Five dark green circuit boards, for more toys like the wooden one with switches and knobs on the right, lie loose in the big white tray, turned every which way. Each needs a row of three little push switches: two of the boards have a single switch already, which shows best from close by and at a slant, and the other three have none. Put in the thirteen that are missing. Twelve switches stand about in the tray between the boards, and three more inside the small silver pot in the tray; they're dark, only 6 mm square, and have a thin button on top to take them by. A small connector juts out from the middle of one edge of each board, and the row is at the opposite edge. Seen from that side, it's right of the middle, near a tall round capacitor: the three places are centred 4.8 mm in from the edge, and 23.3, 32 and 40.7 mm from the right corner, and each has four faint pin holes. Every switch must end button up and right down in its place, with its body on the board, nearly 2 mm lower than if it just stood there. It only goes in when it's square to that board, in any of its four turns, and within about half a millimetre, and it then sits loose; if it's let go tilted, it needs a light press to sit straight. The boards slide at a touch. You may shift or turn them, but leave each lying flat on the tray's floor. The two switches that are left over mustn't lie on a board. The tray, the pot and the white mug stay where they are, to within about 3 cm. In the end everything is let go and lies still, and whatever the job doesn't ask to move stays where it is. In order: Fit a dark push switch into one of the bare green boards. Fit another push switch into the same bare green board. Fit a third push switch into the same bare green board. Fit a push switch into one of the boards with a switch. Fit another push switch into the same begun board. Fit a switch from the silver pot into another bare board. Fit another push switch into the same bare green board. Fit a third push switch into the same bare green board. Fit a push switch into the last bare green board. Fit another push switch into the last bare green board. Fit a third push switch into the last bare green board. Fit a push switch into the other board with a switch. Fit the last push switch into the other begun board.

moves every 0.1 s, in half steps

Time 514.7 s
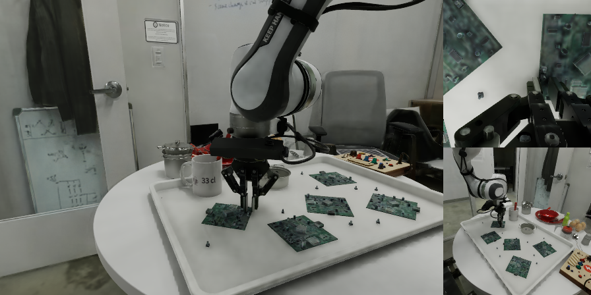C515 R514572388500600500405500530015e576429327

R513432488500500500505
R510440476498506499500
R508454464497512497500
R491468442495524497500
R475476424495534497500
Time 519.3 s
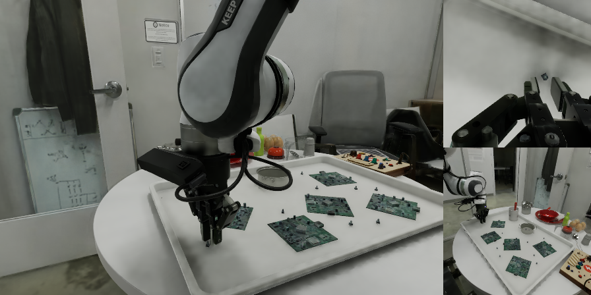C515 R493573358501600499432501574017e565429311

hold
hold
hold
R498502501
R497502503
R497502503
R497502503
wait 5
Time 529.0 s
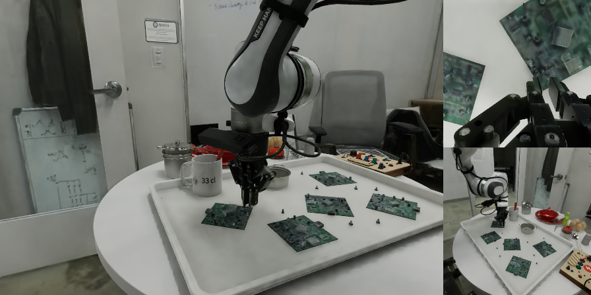C515 R514570390499600501435498576013e573428324

R522448491
R525460494
R526470496496500495500
R525474493496498495500
R522476489496498495500
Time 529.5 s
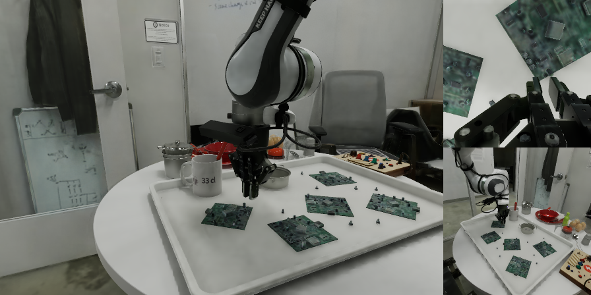C515 R515567392498600502436498577013e574426323

R519476488494498495500
R519476486494498495500
R519476486494498495500
R517474489495498497500
R516476491
R514480492
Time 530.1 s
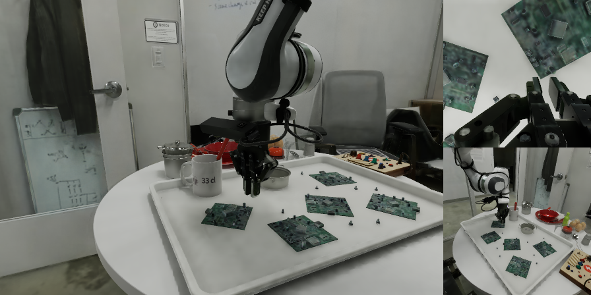C515 R516565391499600500435500576013e575425323

R512490492
R509498495
R505502496
R500504500
R496504501
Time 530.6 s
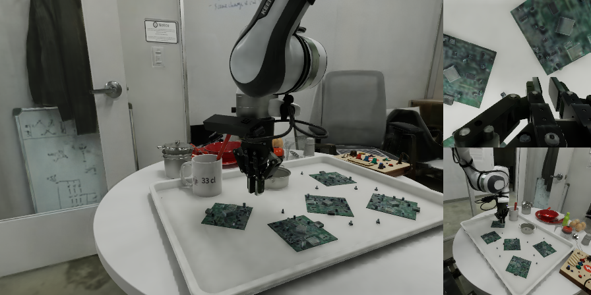C515 R518564390500600499435501576013e577423322

R495502504
R495502504
R495502504
R495502504
R495502504
R495502504
R495502504
R495502506
R506502513502496499500
R516502520502490499500
R538498537502478499500
R555494552500468500500
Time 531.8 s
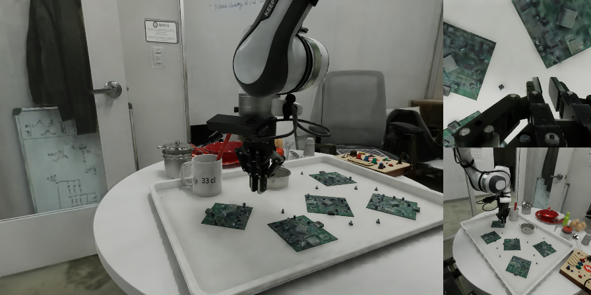C515 R521564393501600500431501572013e578423323

R555492550500470500500
R554478555500470500500
R548464555500468500500
R544452556498466501500
R544460562498464501500
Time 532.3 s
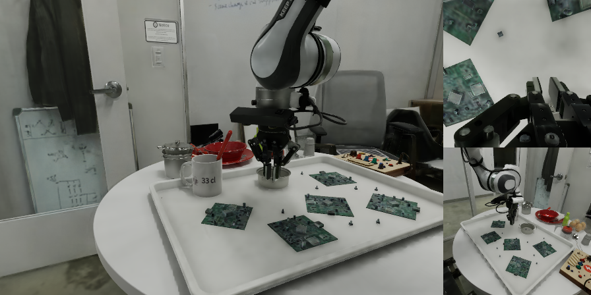C515 R531560405500600502418499558013e583423328

R543472568496462499500
R535486561496466499500
R526498567495466497500
R519508576495464497500
R510514574495466497500
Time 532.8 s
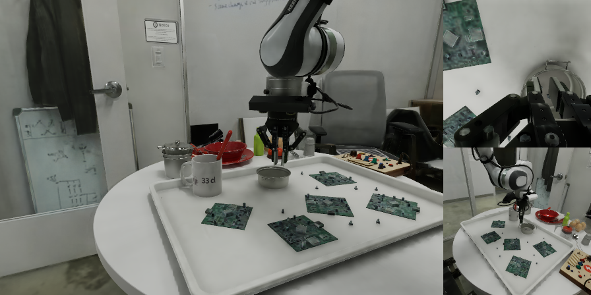C515 R538555419499600502408498539013e588424333

R504520582495466497500
R497522589495466497500
R493522575495472497500
R489520562495478497500
R488520550495484497500
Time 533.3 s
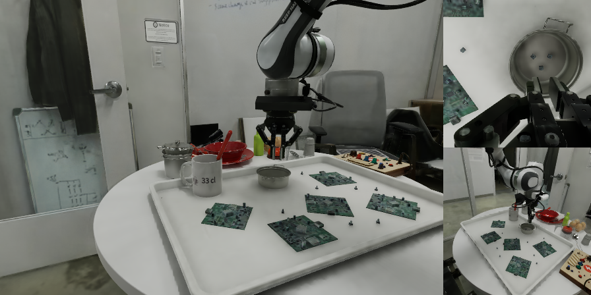C515 R539557432499600502403498524013e588431340

R488536531495490497500
R491548517495494497500
R493556506495494497500
R494546502497496497500
R494540502
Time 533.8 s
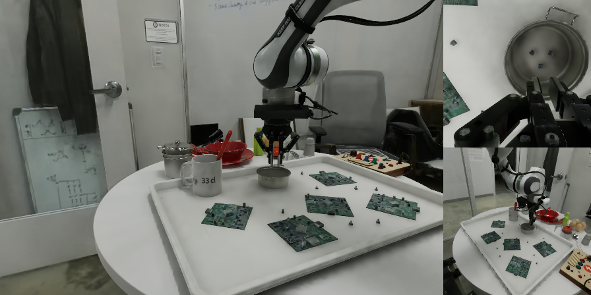C515 R538563435500600500402500522013e587437344

R493534504
R493530506
R492530507
R492532507
R492532507
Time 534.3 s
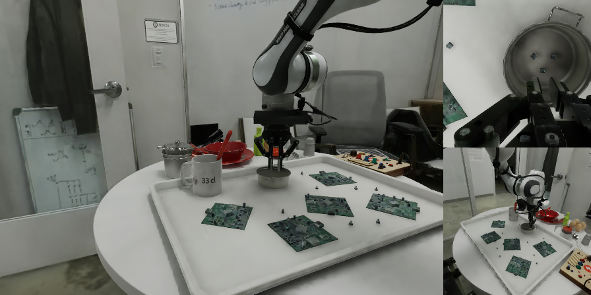C515 R538566434500600500402500522013e586439345

R493532506
R493526506
R493520506
R493516506
R493512506
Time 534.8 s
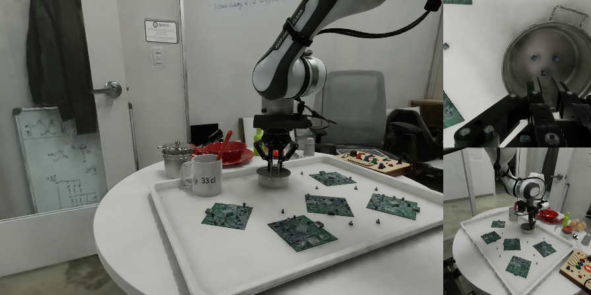C515 R538569435500600500402500522013e586441346

R493510506
R495508504
R496506501
hold
hold
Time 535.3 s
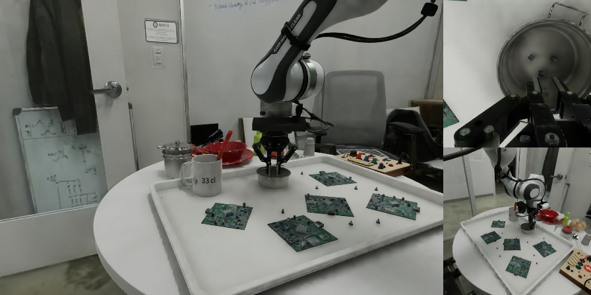C515 R537570435500600500402500521013e585442346

hold
R502496499
R504498501
R504498499
hold
hold
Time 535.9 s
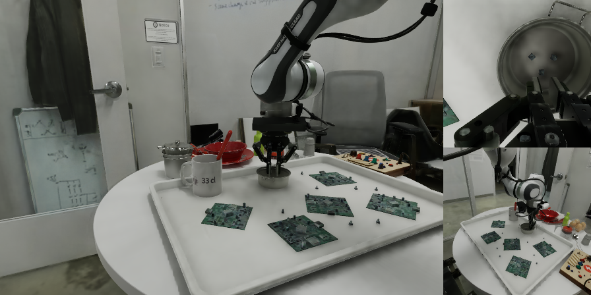C515 R537570436500600500402500521013e585442346

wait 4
R499504498
R498508501
R499514496
R502518493
R502518493
R501514496
R499510496
R499508498
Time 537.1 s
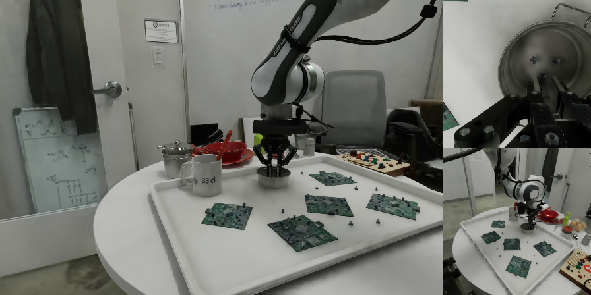C515 R538572435501600500402501520013e585443346

R499506498
R499506498
R499506498
R499504498
hold
hold
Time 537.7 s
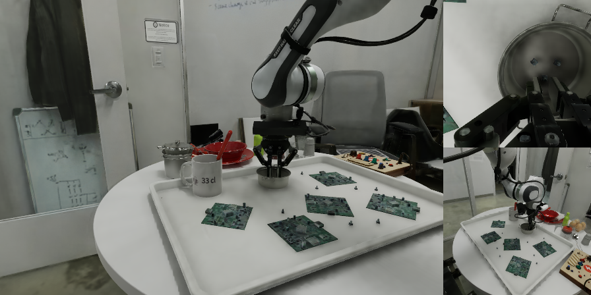C515 R538573435500600500402500521013e585443347

R500500500500500500487
R500498500500500500487
R500498500500500500490
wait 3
R503478495
R503458491
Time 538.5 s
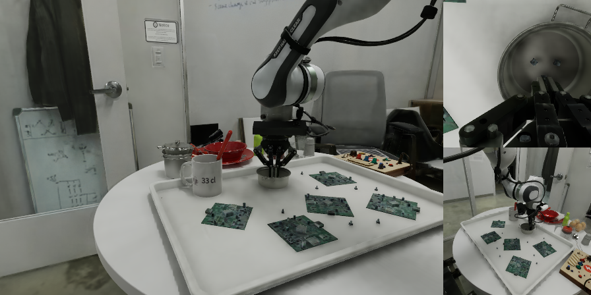C515 R538572435500600500402500521002e585443346

R505442490
R508432485
R511428482
R513428480
R516442476494492495499
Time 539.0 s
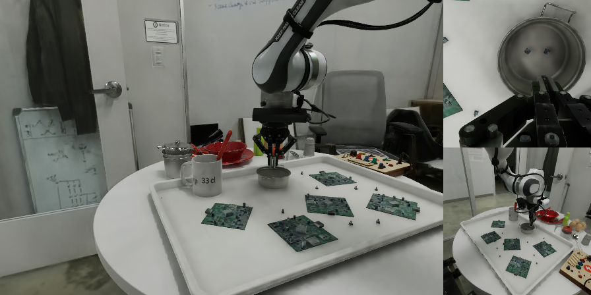C515 R537563436499600503402498520002e586437344

R519456473493486496499
R526472467494472495499
R532480461494462495499
R537484456494454495499
R541482454497450497499
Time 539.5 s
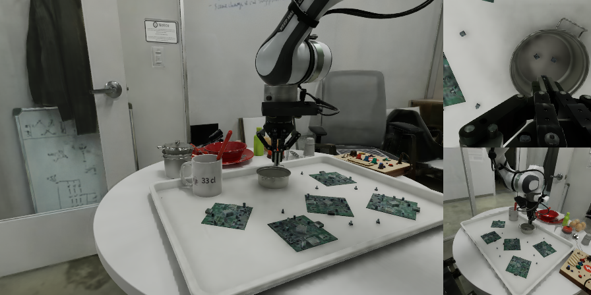C515 R539560432499600500400499501002e588433342

R541482454498448499499
R539480457499446498499
R539480457499446498499
R537480457501446498499
R537480457502446499499
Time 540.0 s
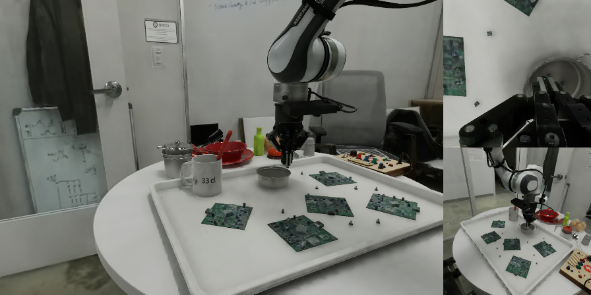C515 R545560426500600499405500469002e593428340

R537482457502446499499
R537482457502444499499
R537482457502444499499
R535484458502446499499
R536484460502446499499
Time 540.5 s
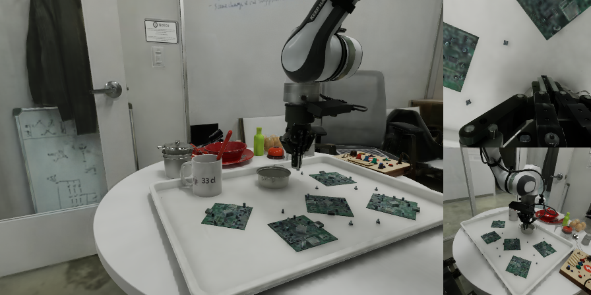C515 R550559419499600499421499439002e597424338

R536484460502446499499
R535484462502444499499
R535504462504444499499
R535524462504446499499
R535536462504446499499
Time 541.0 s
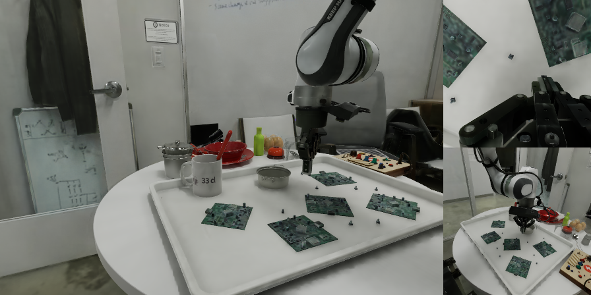C515 R556562413500600499445499416002e601421337

R533538463502446499499
R522522475502460499499
R517512480502464499499
R516504483502462499499
R512500486502468501499
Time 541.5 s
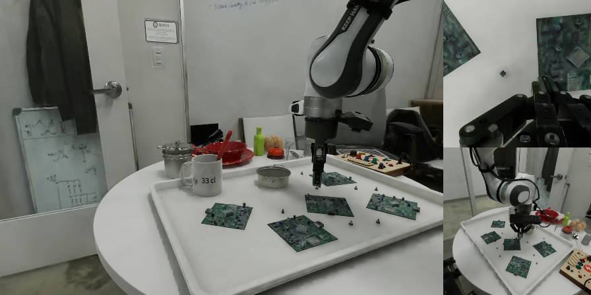C515 R560567408500600498468499405002e603421338

R514496490502478501499
R511500495504488501499
R506502498504492499499
R502506499504494499499
R501510502
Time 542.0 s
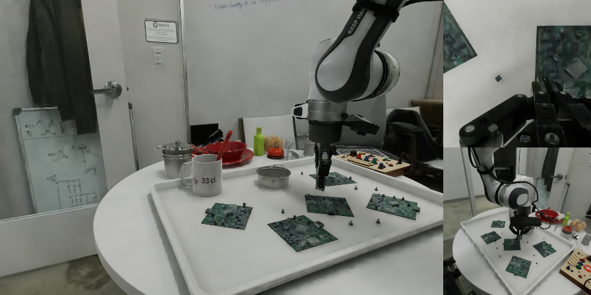C515 R562569406500600499474499403002e604421338

R499514504
R500518506
R500516506
R500512508
R501506510
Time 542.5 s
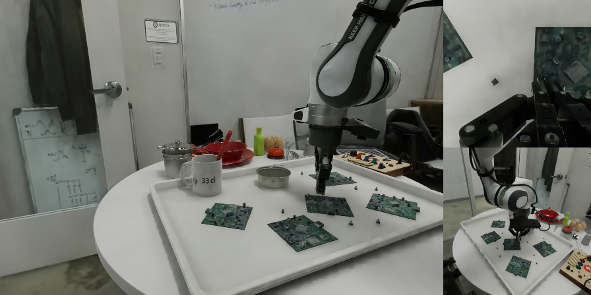C515 R562571405500600499475499403001e604422339

R499502511
R499500511
R499500511
R499500511
R498500509
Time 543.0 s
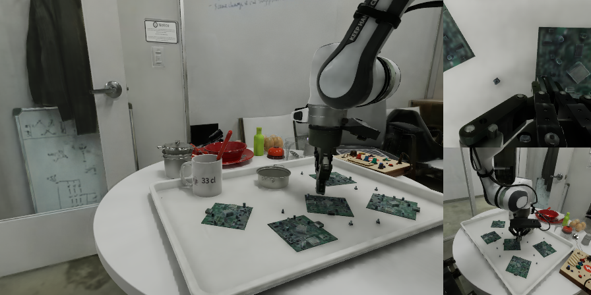C515 R562571406500600500476500403001e604422340

R500500506
R499500504
hold
hold
hold
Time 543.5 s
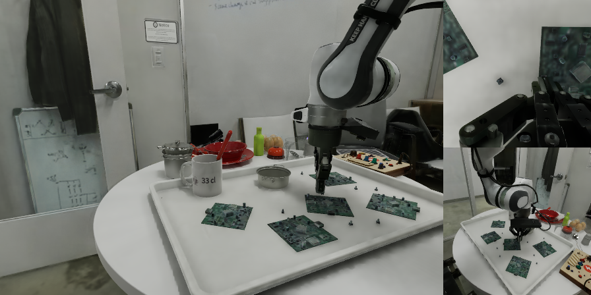C515 R562571407500600500475500403001e604422340

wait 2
R498502499
R496504499
R496504501
R496506501
R496506501
R498506499
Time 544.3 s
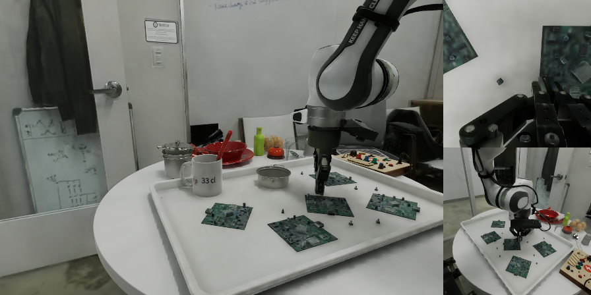C515 R562572407500600500475500403001e604423340

R498504499
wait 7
R498500501
hold
hold
hold
hold
hold
R500502500
hold
R502504499
R502504499
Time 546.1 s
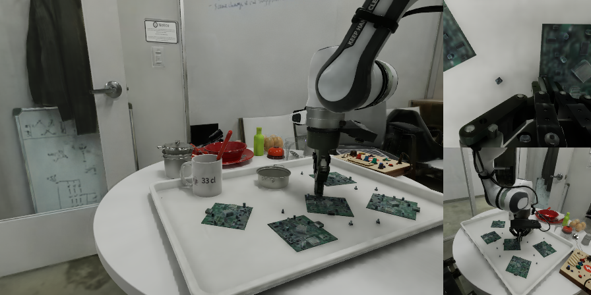C515 R561573407500600500475500403001e604424341

R502504499
hold
hold
hold
hold
R503480497500500500516
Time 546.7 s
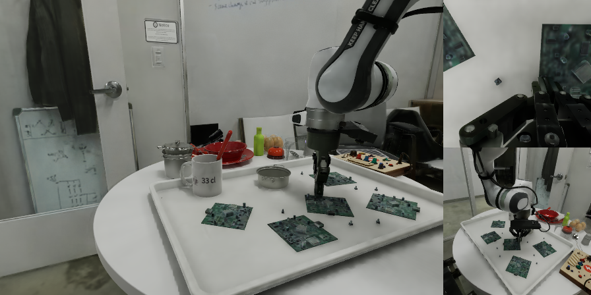C515 R561573407500600500475500403002e604424341

R508458491500500500516
R507444489500500500514
R510432484500500500505
R500440473
R492454461
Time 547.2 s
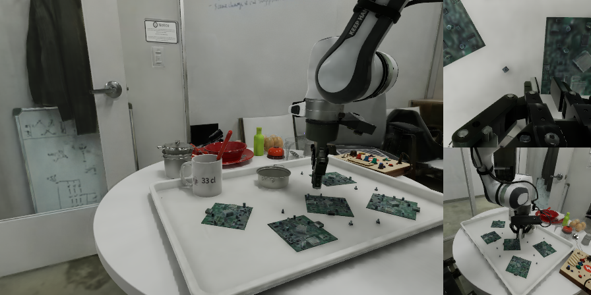C515 R559567408499600503476503403017e604421338

R471468444493500498500
R451476433493500498500
R444480433493500498500
R438482431493500498500
R438482431495500497500
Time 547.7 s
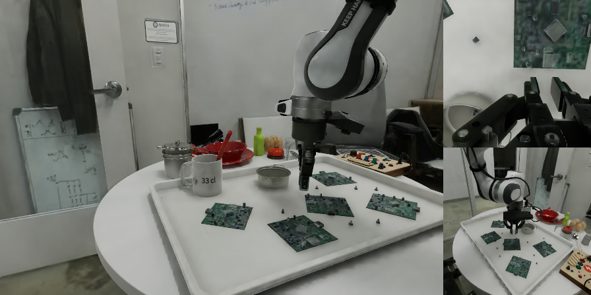C515 R548566401498600502477502403017e601420336

R438484433495502497500
R439488435494502495500
R442490440494500495500
R451492448496500495500
R468492464
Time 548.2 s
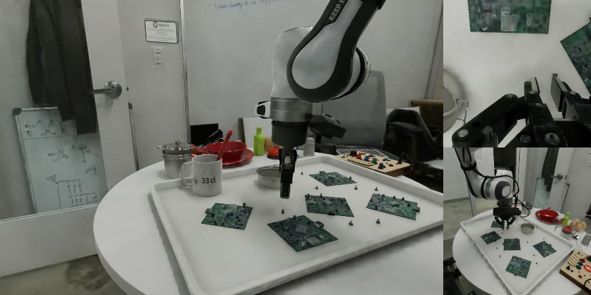C515 R534566391498600501477501403017e595420333

R477494471
R484496480
R492498486
R499506490496500495500
R505514494496500495500
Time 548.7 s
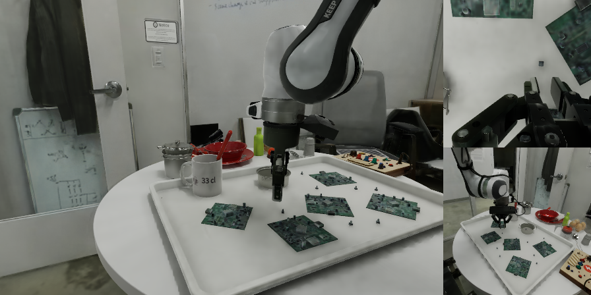C515 R530566388498600502477501403017e593420332

R508518498496500495500
R508520500
R508520500
R506520500
R504516501
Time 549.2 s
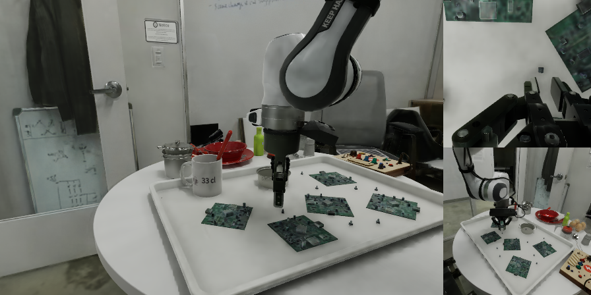C515 R531570387500600500477500403017e592422333

R502510501
R501504502
hold
hold
hold
